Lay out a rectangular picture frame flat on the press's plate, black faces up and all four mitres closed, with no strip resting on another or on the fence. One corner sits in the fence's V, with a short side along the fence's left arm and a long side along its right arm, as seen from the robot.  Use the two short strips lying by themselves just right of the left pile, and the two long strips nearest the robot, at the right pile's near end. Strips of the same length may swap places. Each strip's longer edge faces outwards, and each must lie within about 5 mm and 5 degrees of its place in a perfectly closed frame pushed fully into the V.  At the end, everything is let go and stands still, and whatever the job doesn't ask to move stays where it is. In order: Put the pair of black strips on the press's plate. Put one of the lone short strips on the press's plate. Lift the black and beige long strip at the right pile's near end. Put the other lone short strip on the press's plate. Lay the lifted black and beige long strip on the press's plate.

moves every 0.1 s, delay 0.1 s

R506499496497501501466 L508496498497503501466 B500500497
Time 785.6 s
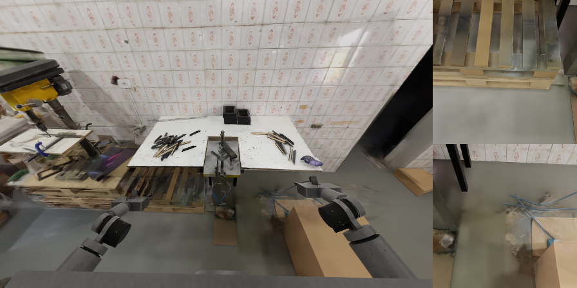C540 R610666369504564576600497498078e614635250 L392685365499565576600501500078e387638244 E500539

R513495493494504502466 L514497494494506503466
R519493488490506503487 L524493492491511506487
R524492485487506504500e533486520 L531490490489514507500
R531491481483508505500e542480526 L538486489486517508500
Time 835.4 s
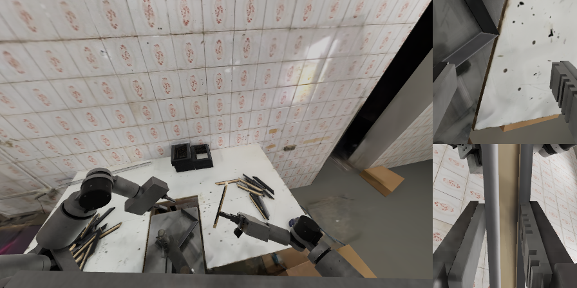C540 R500634314407471522511420441015e596637242 L447653332550585515574449543042e377626279 E500539

L525471504517519484500
L525471502517518484500
L525471501517519484500
L525471500517519484500
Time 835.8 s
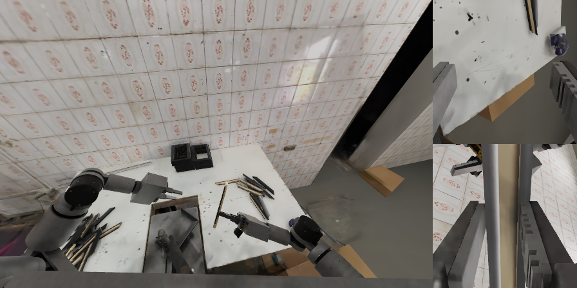C540 R500634314407471522511420441015e596637242 L458639334574565517565424504042e373626277 E500539

L525472500516518484500
L524473501516517485500
L523473501515517485500
L520476500513515487500
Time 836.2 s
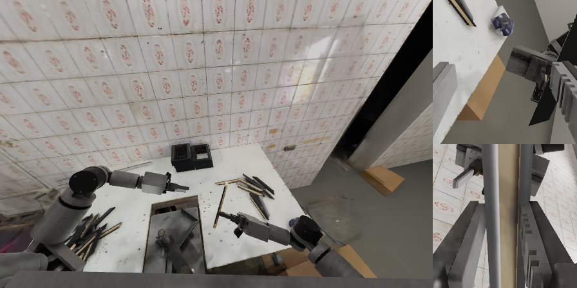C540 R500634314407471522511420441015e596637242 L470626334592539505538415463042e374624279 E500539

L518479500511513489500
L522484499510511491500
L527487498509510491500
L528495498505506495500
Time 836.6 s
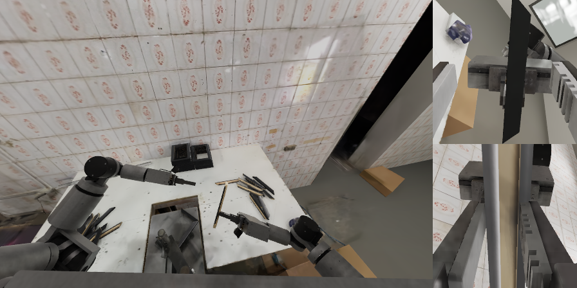C540 R500634314407471522511420441015e596637242 L479618334597523492515419443042e381622285 E500539

L528502498
L521504499
L514503499
L507501499
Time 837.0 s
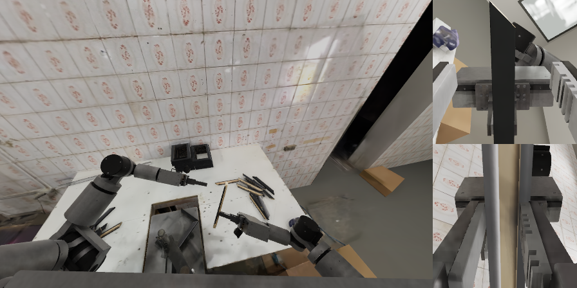C540 R500634314407471522511420441015e596637242 L489618333597521489511420440042e388622287 E500539

hold
hold
hold
L507504497
L514507495
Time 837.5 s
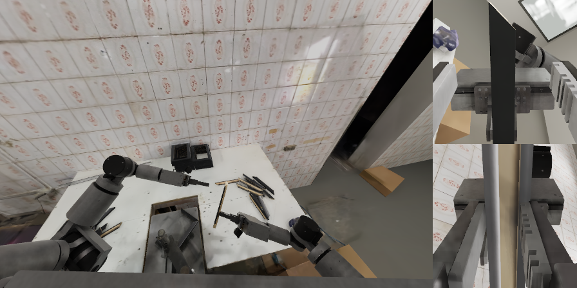C540 R500634314407471522511420441015e596637242 L490618333597521489511420441042e389622287 E500539

L520508493500499499500
L524509492
L522508495
L519504497
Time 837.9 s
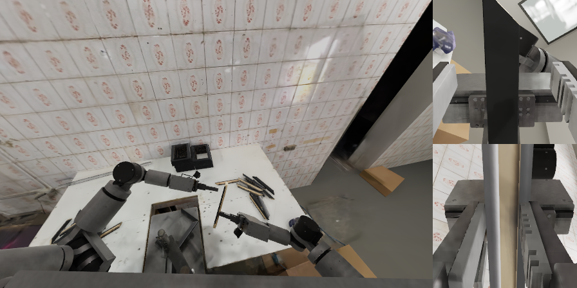C540 R500634314407471522511420441015e596637242 L498621330597520490510420440042e394625285 E500539

L515503498
L511502499
L506501500e497498504
Le494498504
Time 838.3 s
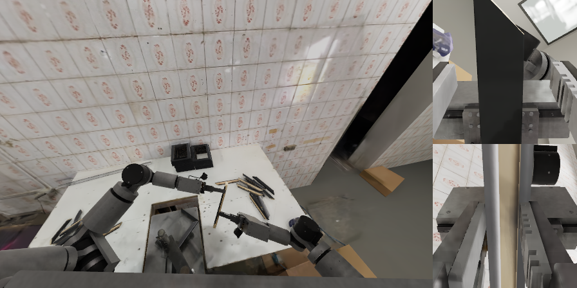C540 R500634314407471522511420441015e596637242 L506623328597520490510420441042e399625285 E500539

hold
hold
hold
L500501500500500500460
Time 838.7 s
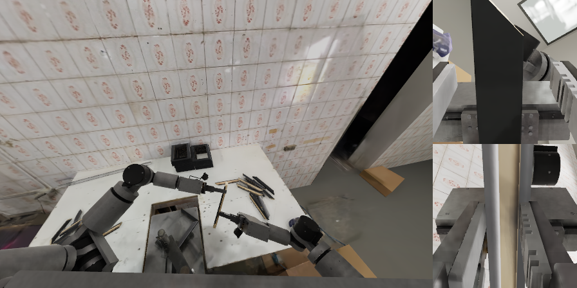C540 R500634314407471522511420441015e596637242 L506623328597520490510420441042e398625285 E500539

L500501500500500500460
L500500500500500500480
L500500500500500500482
L500501499500500500482
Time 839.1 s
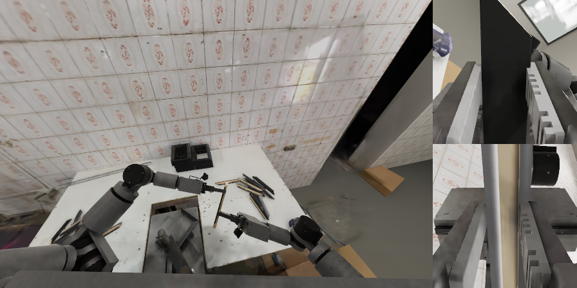C540 R500634314407471522511420441015e596637242 L506623329597520490510420441019e398625285 E500539

L500501500500500500482
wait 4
R500500501500500500524
R500501500500500500524
R500501500500500500511
hold
hold
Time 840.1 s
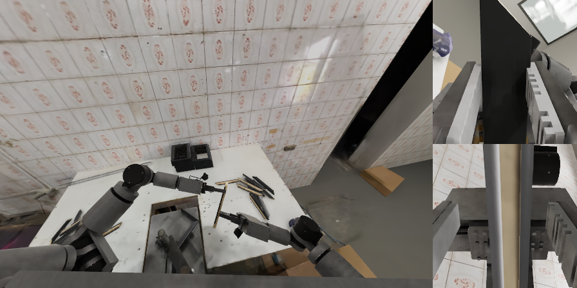C540 R500634314407471522511420441038e596637242 L506623329597520490510420441019e397625285 E500539

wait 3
R503501499 L490498500
R506502499 L481497501
R508503499 L477503506500500504490
R510503498 L476508509501499508490
R512504497e515501501 L475515514501498512490
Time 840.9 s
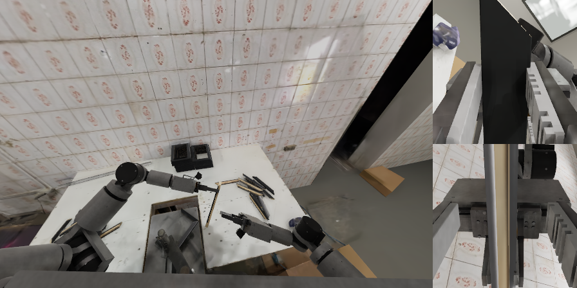C540 R502635313407472522510420441038e598638242 L498624330597524490514421441019e392623287 E500539

R513505497e517501501 L474522517501498516490
R516506497 L468529522502497522490
R518506496 L463535526502497526490
R519506496 L459538525502497527490
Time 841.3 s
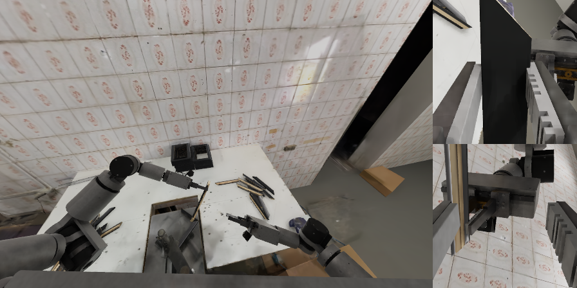C540 R508637312407472522510420441038e603638241 L488632337589546494533427440019e386618292 E500539

R519506496 L457539522502496528490
R518506496 L456541517502496528490
R517506496 L457542513502497528490
R515506497 L457544508502497527490
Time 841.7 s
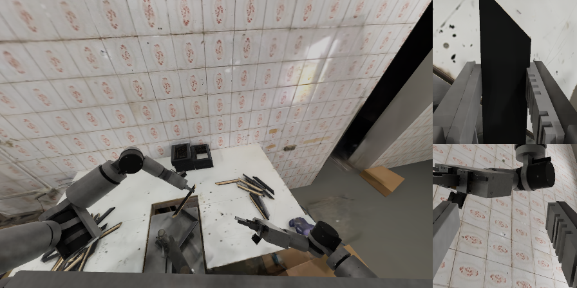C540 R516639310407472522510420441038e607638238 L470650347562578501563450441019e383609300 E500539

R514505497 L458544505502497526490
R513504497 L461541502501497524490
R512504497 L465537501501497522490e517510496
R511504498 L473535499501498517490e519516492
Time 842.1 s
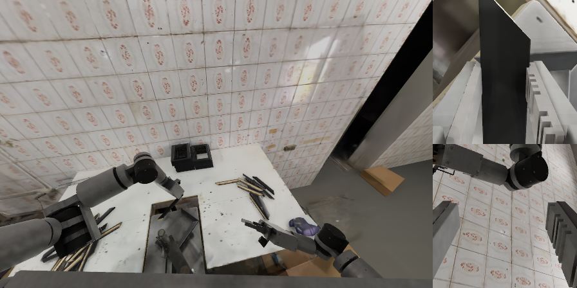C540 R522641309407472522510420441038e611638237 L449671350522597506581485444019e385607302 E500539

R509503498 L479535498501499513490
R508503498 L489532497500500507490
R507503498 L497529496500500502490
R505502499 L500522497e512516487
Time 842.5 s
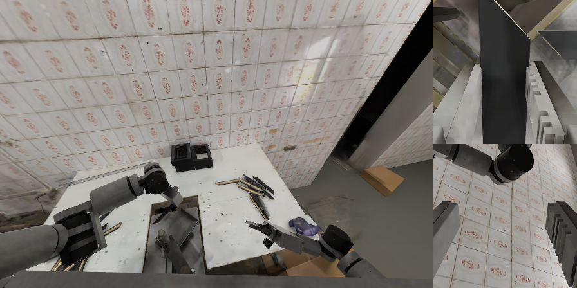C540 R526642308407472522510420441038e613637236 L441684350506600508584499445019e390611300 E500539

R504501499 L501515498e513515488
R502501500 L501509498
L500503499
hold
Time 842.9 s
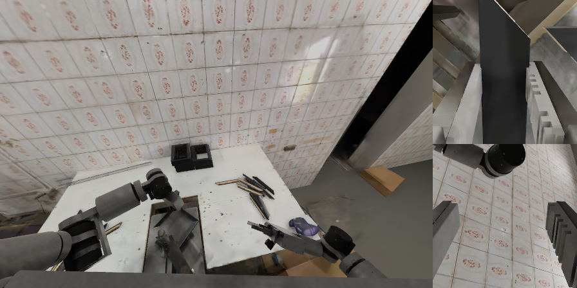C540 R528643307407472522510419442038e614637236 L441691349505600508583500445019e394616295 E500539

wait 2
L501504495
L503509489
L504511487500499501490
L505511486e507514486
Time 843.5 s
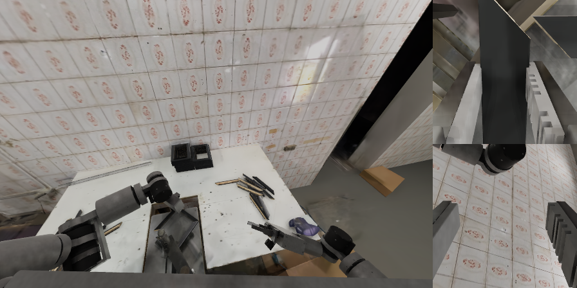C540 R528643307407472522510419442038e614637236 L442693346505600508584500445019e394618293 E500539

L506507488e508513487
L506505490
L506503494
L505502496
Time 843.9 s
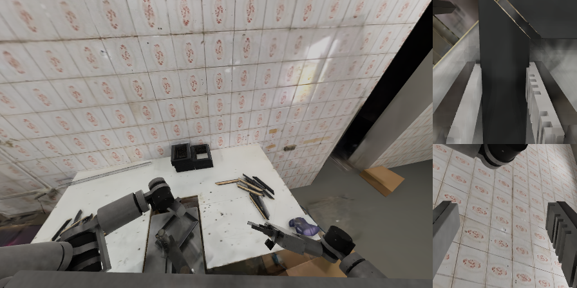C540 R528643307407472522510419442038e614637236 L444696342504600508584501446019e396622289 E500539

L503501498
hold
hold
hold
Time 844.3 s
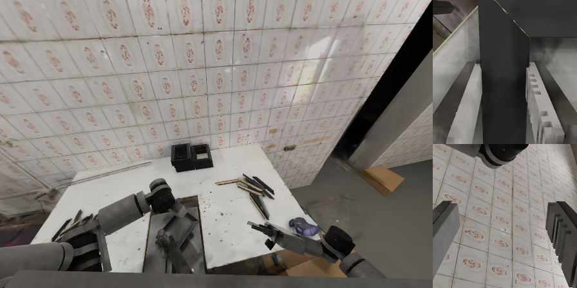C540 R528643307407472522510419442038e614637236 L445696341504600508584501446019e397622289 E500539

L500501500500500500540
L500501500500500500540
L500500500500500500540
L500500500500500500521
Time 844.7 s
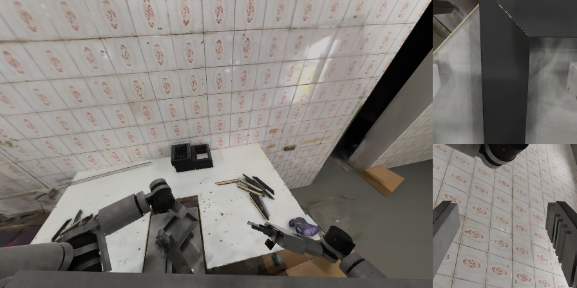C540 R528643307407472522510419442038e614637236 L445696341504600508584501446063e397622289 E500539

L500501500500500500509
hold
hold
hold
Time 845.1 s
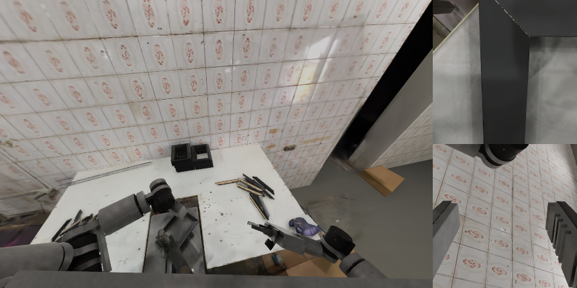C540 R528643307407472522510419442038e614637236 L445696341504600508584501446077e397622289 E500539

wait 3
L500490500
L499481499
L499469498500499500500
L500459499499498500500
L506451504498491501500
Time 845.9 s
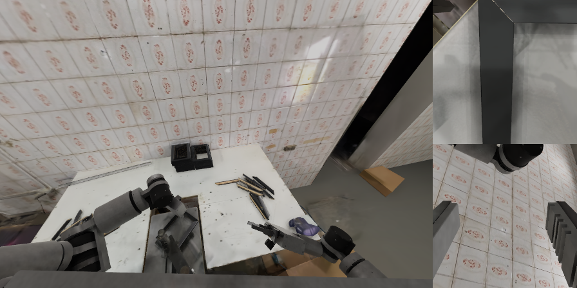C540 R528643307407472522510419442038e614637236 L445686340504600507585500447077e397621291 E500539

L512446508497484501500e526481519
L514450509497484501500e526476521
L513457508497485501500
L511464508497488501500
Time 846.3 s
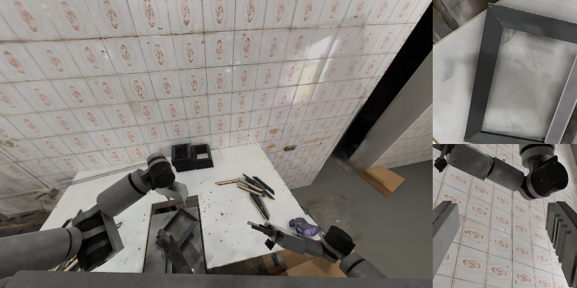C540 R528643307407472522510419442038e614637236 L449666342502600504593500464077e404614297 E500539

L510470507498490501500e508474519
L507479505499492500500e499477517
L504485504499495500500
L502493502
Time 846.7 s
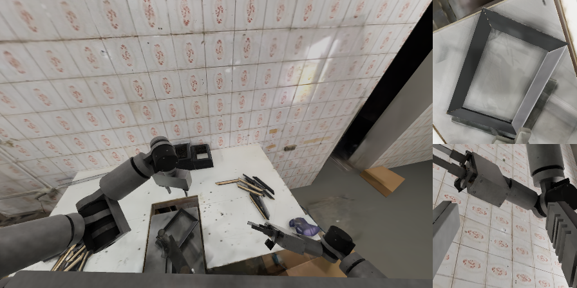C540 R528643307407472522510419442038e614637236 L453652345501600501598499481077e409603305 E500539

hold
hold
hold
hold
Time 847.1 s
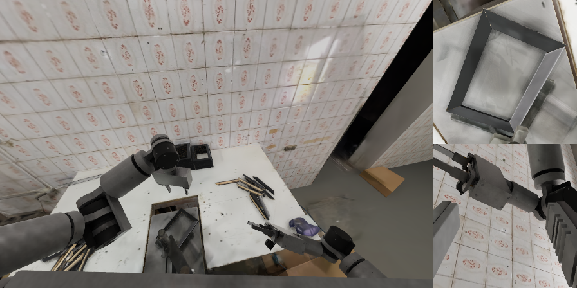C540 R528643307407472522510419442038e614637236 L454651345501600501598500482077e409602306 E500539

hold
hold
hold
hold
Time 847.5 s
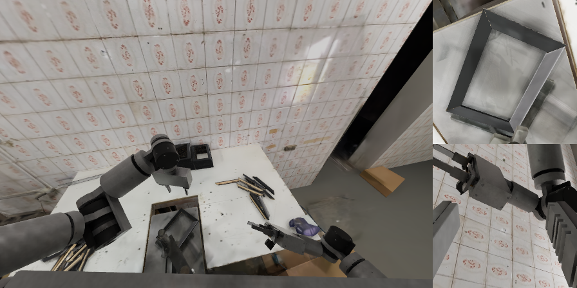C540 R528643307407472522510419442038e614637236 L454651345501600501598500482077e409602306 E500539

hold
hold
hold
hold
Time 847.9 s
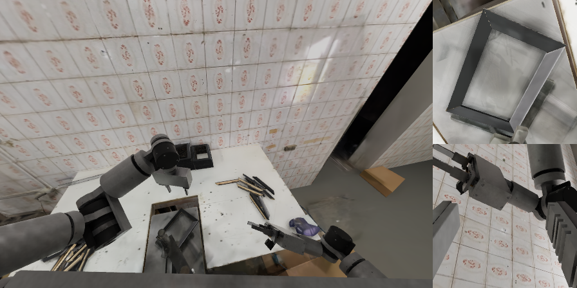C540 R528643307407472522510419442038e614637236 L454651345501600501598500482077e409602306 E500539

hold
hold
hold
hold
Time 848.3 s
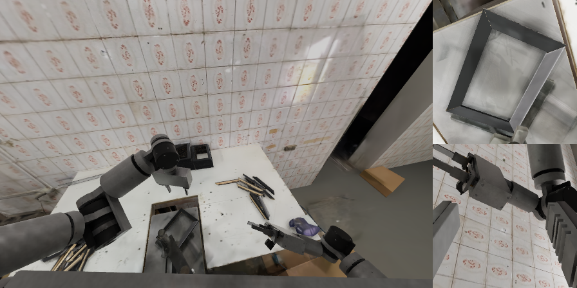C540 R528643307407472522510419442038e614637236 L454651345501600501598500482077e409602306 E500539

done
